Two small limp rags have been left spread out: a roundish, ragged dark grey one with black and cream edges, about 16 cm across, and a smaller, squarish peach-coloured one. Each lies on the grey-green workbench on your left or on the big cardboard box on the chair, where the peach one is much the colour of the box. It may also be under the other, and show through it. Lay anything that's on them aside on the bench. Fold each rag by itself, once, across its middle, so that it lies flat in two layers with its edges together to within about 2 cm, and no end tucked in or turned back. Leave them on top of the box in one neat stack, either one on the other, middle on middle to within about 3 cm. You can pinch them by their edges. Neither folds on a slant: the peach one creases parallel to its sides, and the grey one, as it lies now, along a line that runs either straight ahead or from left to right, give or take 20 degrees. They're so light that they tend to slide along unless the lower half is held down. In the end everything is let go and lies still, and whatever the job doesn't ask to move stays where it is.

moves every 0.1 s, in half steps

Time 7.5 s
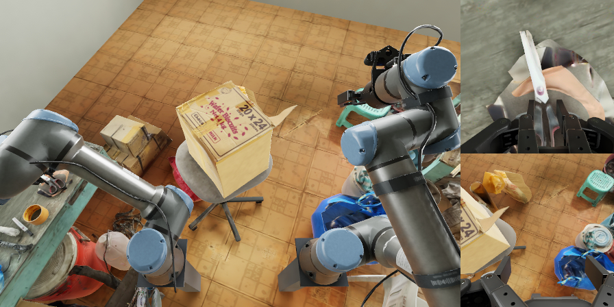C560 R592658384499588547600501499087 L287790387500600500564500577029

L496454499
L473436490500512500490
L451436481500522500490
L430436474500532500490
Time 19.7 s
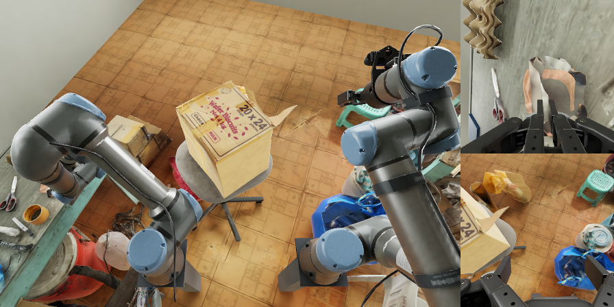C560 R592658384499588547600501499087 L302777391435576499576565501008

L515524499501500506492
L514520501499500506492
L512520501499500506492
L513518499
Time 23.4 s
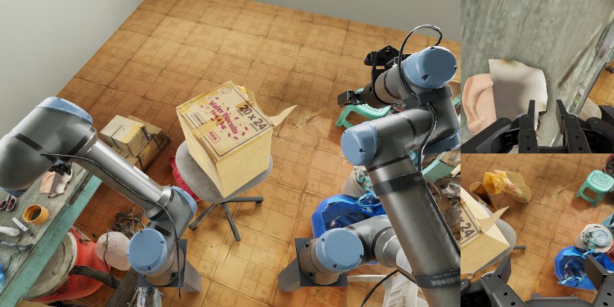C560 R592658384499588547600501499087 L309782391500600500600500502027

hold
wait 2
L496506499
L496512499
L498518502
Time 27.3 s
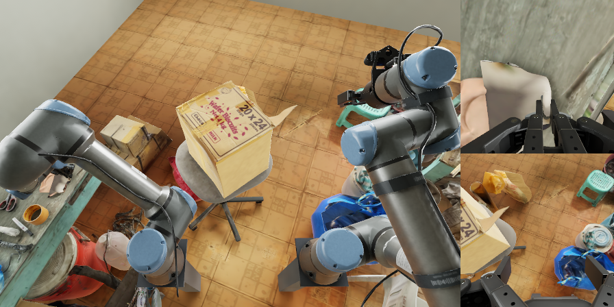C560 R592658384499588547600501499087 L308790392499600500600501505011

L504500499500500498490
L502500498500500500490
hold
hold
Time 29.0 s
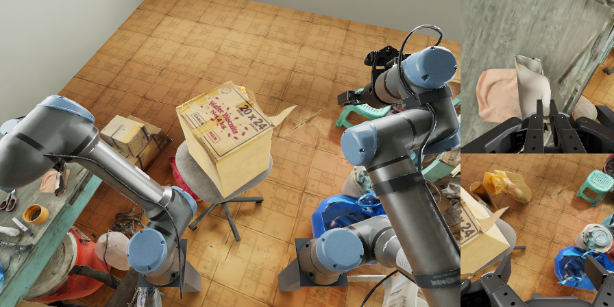C560 R592658384499588547600501499087 L309772392500600500600500505009

L582424518
L594428518
L602428520
L602430518
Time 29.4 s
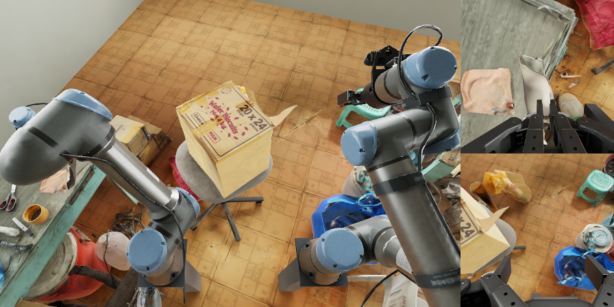C560 R592658384499588547600501499087 L325759396500600500600500505009

L602430518
L602430518
L602428520
L602428520
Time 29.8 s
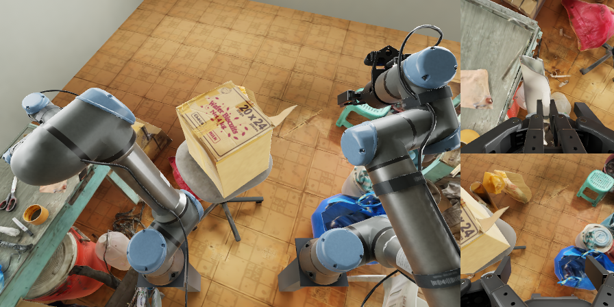C560 R592658384499588547600501499087 L344746399500600500600500505009

L602430518
L602432518
L602430518
L602430518
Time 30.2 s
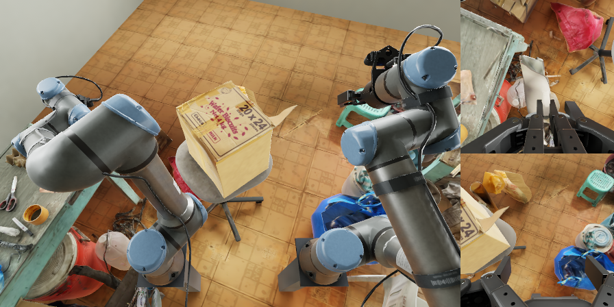C560 R592658384499588547600501499087 L362733403500600500600500505009

L602430518
L602432518
L602430518
L601428518
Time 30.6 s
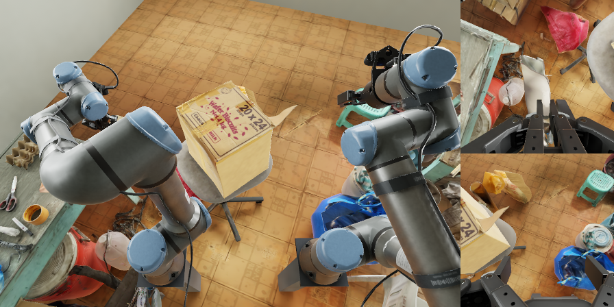C560 R592658384499588547600501499087 L381721406500600500600500505009

L600428520
L600428520
L602428520
L602428518
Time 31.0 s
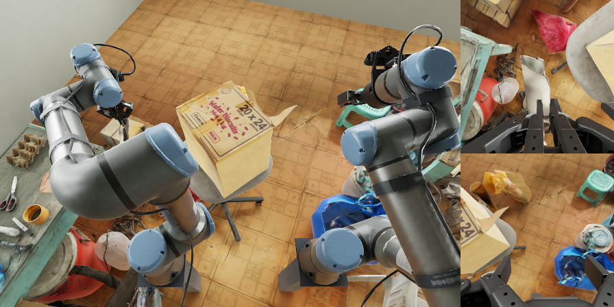C560 R592658384499588547600501499087 L399708410500600500600500505009

L602430518
L600430520
L600430520
L600428520
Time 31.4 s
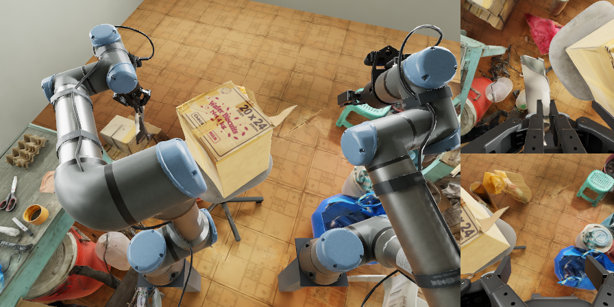C560 R592658384499588547600501499087 L415697413500600500600500505009

L602428518
L602428518
L565454510
L528480504
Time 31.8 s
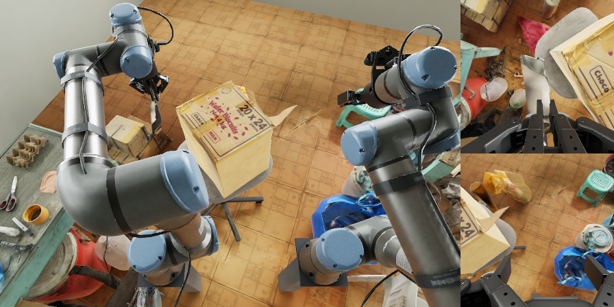C560 R592658384499588547600501499087 L433685416500600500600500505009

L500502500
hold
L521506507
L576514525
L652528543
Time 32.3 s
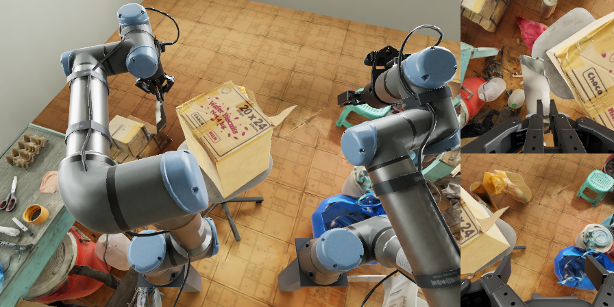C560 R592658384499588547600501499087 L437686417500600500600500505009

L715536547
L739542531
L720540513
L653528501
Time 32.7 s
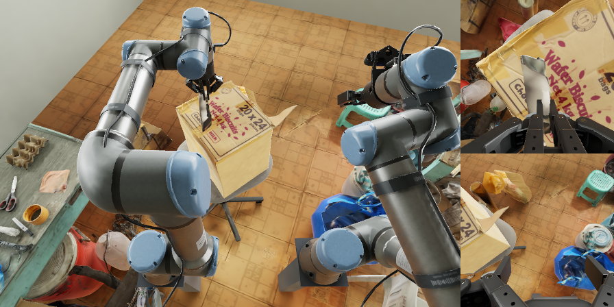C560 R592658384499588547600501499087 L480694424500600500600500505009

L572512499
L518502500
hold
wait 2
L510508500
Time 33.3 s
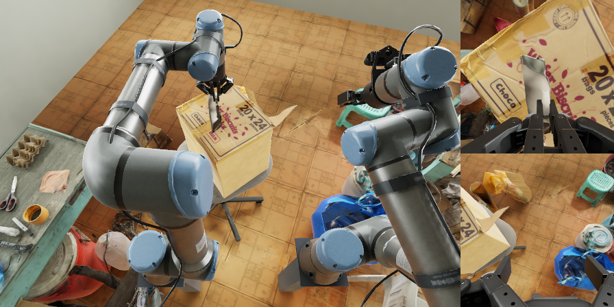C560 R592658384499588547600501499087 L486695423500600500600500505009

L518516500
L516516499
L516516499
L519518498
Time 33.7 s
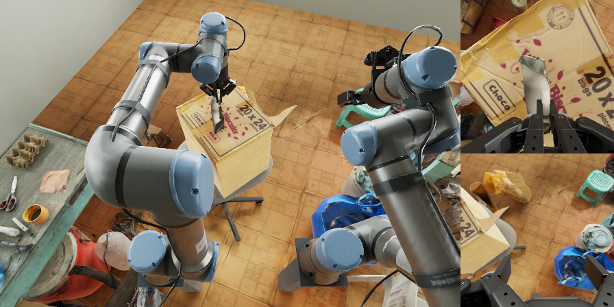C560 R592658384499588547600501499087 L489698423500600500600500505009

L519516498
L517518498
L517520498
L515518497
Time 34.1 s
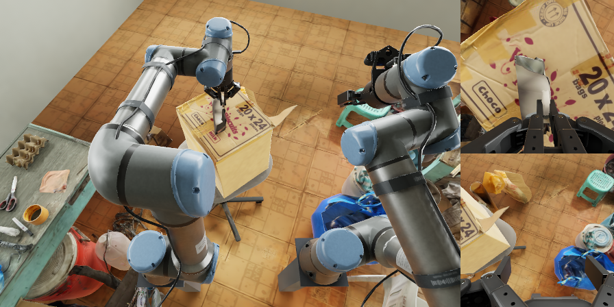C560 R592658384499588547600501499087 L492700423500600500600500505009

L515518499
L515522499
L515520499
L513522499
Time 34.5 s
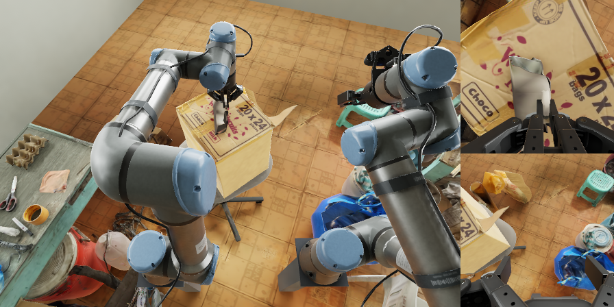C560 R592658384499588547600501499087 L495704423500600500600500505009

L513524499
L511522498
L509522498
L506526499
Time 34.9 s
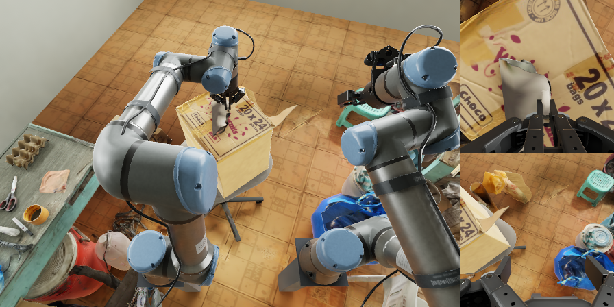C560 R592658384499588547600501499087 L496708423500600500600500505009

L507524497
L506524499
L507526497
L506524499
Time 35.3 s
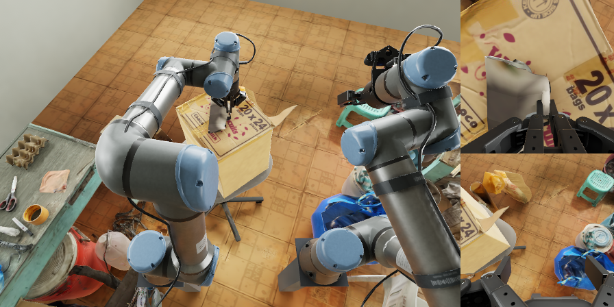C560 R592658384499588547600501499087 L497712423500600500600500505009

L502510498500500500521
L502502500500500500521
L500500500500500500521
L500500500500500500511
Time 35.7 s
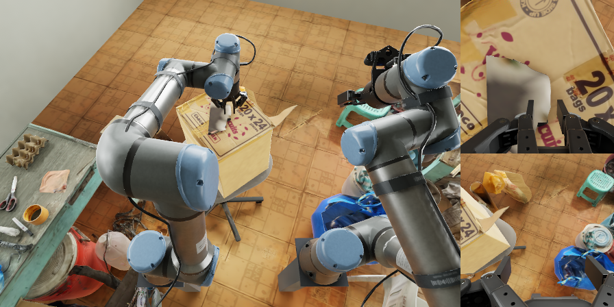C560 R592658384499588547600501499087 L498713423500600500600500505030

hold
hold
hold
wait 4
L495466497
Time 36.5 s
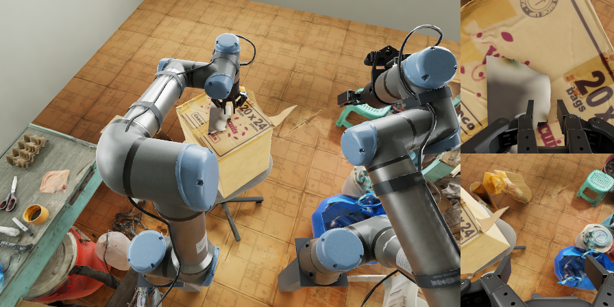C560 R592658384499588547600501499087 L498713423500600500600500505030

L491430496
L472408490
L454414484
L441420479
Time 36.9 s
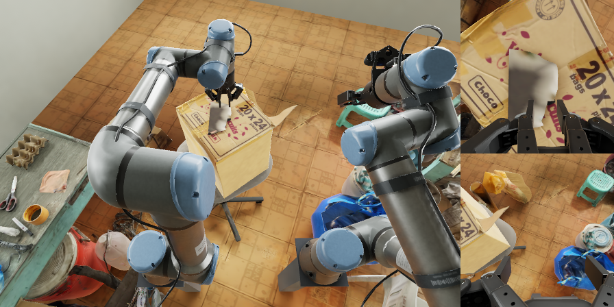C560 R592658384499588547600501499087 L492699420500600500600500505030

L441418479
L441418479
L439418479
L460448487
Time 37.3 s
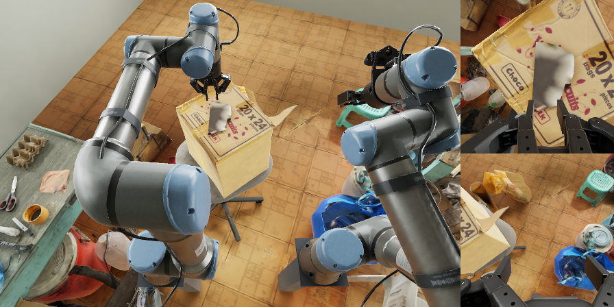C560 R592658384499588547600501499087 L482685417500600500600500505030

L483476494
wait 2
L490504510
L460516534
L413534571
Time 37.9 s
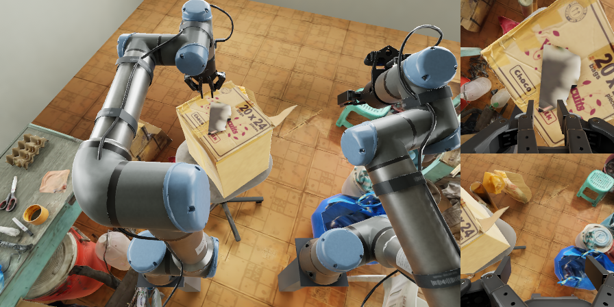C560 R592658384499588547600501499087 L479684418500600500600500505030

L359554602
L306574620
L252594622
L328566577
